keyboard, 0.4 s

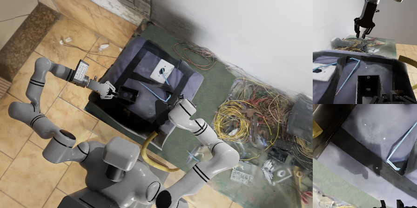R 110 1072 242, 9 95 29, -10 -28 95, 24. L -199 1077 286, 84 48 -27, -31 0 -95, 13. Camera 1520, -1 98 22, 100 1 0

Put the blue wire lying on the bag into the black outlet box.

R> a38 f7 w21 k6 q45 l14 x1 L> d5 f14 s2 l1
